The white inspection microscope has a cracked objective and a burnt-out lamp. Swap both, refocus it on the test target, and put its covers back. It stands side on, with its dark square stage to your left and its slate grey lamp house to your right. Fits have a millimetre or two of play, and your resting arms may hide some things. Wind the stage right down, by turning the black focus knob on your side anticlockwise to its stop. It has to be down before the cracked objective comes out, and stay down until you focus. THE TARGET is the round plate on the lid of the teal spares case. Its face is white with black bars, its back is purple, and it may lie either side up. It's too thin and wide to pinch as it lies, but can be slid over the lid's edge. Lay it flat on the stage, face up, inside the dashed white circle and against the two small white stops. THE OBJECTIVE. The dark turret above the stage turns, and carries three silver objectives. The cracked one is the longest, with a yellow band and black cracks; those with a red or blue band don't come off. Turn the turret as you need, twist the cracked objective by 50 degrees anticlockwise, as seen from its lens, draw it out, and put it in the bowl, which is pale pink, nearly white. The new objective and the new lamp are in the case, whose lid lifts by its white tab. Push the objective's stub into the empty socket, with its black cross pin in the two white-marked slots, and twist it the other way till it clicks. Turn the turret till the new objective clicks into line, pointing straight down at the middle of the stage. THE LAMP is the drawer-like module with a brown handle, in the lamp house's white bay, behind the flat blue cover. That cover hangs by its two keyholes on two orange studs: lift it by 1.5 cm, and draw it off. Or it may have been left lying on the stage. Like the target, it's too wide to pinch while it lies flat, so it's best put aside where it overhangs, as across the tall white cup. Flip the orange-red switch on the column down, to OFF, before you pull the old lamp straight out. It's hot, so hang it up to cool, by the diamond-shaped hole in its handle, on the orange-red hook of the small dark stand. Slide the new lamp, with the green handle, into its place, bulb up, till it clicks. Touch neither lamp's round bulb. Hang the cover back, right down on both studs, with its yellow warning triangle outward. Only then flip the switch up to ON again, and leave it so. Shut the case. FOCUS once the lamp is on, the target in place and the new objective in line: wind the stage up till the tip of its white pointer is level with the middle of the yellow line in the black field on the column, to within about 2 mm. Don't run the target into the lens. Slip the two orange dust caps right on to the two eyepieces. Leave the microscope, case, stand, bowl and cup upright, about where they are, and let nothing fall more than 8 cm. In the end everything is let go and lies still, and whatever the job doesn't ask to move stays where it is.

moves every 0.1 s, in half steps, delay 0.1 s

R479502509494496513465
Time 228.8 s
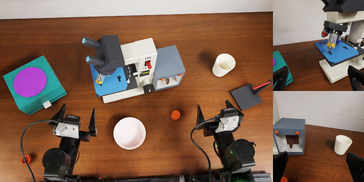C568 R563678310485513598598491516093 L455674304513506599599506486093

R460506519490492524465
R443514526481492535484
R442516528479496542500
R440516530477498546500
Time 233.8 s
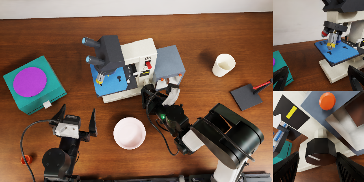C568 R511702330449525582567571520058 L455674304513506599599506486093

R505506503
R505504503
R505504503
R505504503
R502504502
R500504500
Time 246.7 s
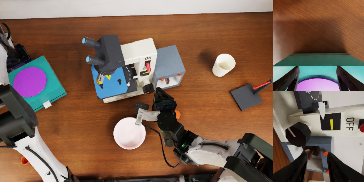C568 R519692324480529594512406532033 L387696354483595527583499555059

R523464515493526566500 L514518475489500494500
R523468518490524564500 L521518466485500492500
R519466519491524566500 L524514462482500491500
R513464520493522568500 L524510464484500490500
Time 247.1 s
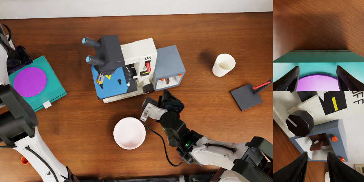C568 R525695325486537592537416539033 L389697351485596523583500555059

R507466519493520566500 L525506466484500490500
R507468519492520564500 L525504468486500490500
R504468522492518564500 L527502467486500488500
R500464524492518564500 L530502463484500486500
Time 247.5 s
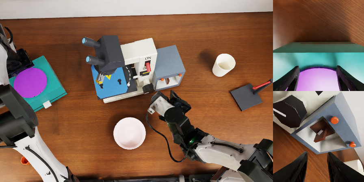C568 R531699325489545589560432541033 L391698348488598517583501555059

R496464525492518564500 L532504462484500486500
R492460528494518564500 L531502465486500488500
R485454533497520565500 L531504465484500486500
R482452537496520563500 L534504462484502486500
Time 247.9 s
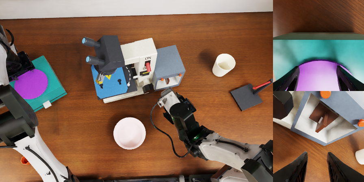C568 R536704325490554583578453540033 L393698343492599509583501556059

R477446542497518565500 L526502473488502490500
R472442549499518565500 L522502484493502493500
R466442550498518563500 L520476487497500492500
R462446553496516561500 L518452489499498494500
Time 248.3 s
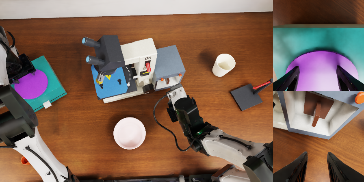C568 R538707327487561578592478533033 L395698340495600504583502556059

R463446547502510548500 L520434497513486496500
R466442540509506533500 L519426507530474499500
R467440536514500522500 L528426499540464499500
R472440537517500515500 L536424484542460497500
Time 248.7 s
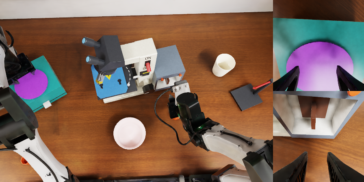C568 R537708328482564575596496526033 L396693339495600508579499561059

R472438539518498513500 L542434475539460494500
R474438539518498511500 L546446470539460492500
R479446532516498510500 L549458466539460490500
R487462520511500506500 L555462463539460490500
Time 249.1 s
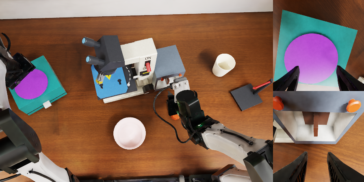C568 R535704331480561577596499526033 L400685336490595529566485574059

R494476511509500505500 L560466458539462490500
R497482507507500503500 L562472457539464490500
R498488502 L566482455541466489500
R500494502 L568490454539468490500
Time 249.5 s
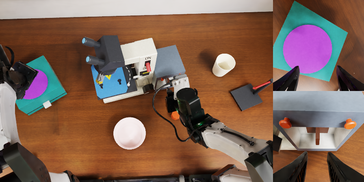C568 R534701333478558579596500526033 L406681330482586548550466580059

R500498500 L565500451539466490500
L559506452539466490500
L549514451537464490500
L541522451535464492500
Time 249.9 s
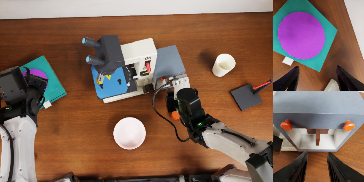C568 R534700333478557579596500526033 L415680324476573564537446575059

L533526454535462492500
L527530455535462492500
L518530459535460492500
L512530460535458492500
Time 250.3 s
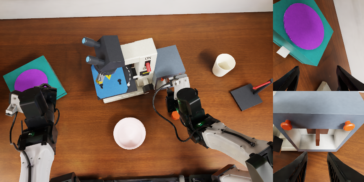C568 R534700333478557579596500526033 L421683319466557574524429566059

L506526461535458490500
L500526462533456491500
L494520464533454491500
L492520465533454491500
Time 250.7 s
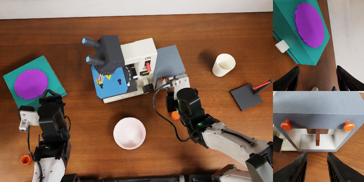C568 R534700333478557579596500526033 L424686315454543578510415552059

L488520465531452491500
L486522466529452491500
L485522468529450491500
L485524470527450492500
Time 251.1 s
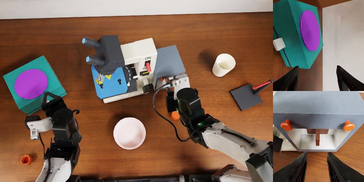C568 R534700333478557579596500526033 L424687314440529575497406534059

L485526472523454494500
L488522474522460496500
L490524475518464497500
L492520477512472498500
